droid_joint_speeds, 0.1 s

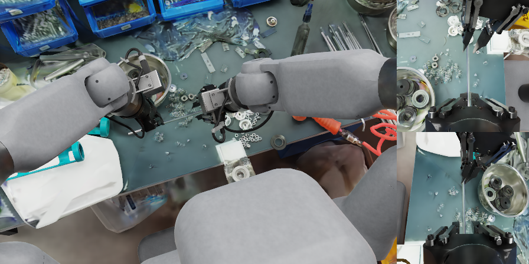R joints -87 -65 48 125 82 -8 -15, 409 -78 145, 29 35 -89, 95 2 31, 21. L joints 101 71 -65 -107 -93 23 34, 411 11 138, 0 -31 -95, -100 -2 0, 6. Camera 59 27 1076, 30 -10 -95, -31 -95 0

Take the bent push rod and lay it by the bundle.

[-0.16, -0.06, 0.04, -0.04, 0.01, 0.01, 0.14, 0.79, 0.00, 0.00, 0.00, 0.00, 0.00, 0.00, 0.00, 1.00]
